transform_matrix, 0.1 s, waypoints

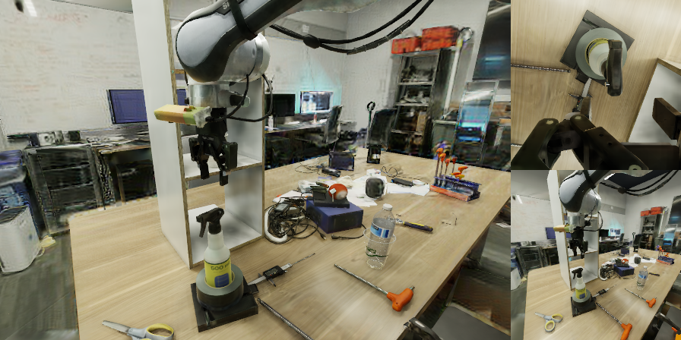R 600 186 354, 0 0 -100, 96 27 0, 60. Camera 78 430 551, 78 -55 -29, -57 -82 -1
matrix: -0.267 0.964 -0.003 0.600 0.964 0.267 -0.002 0.186 -0.001 -0.003 -1.000 0.354; gripper: 0.060

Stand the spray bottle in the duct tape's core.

matrix: -0.271 0.963 -0.004 0.603 0.963 0.271 -0.003 0.187 -0.002 -0.004 -1.000 0.354
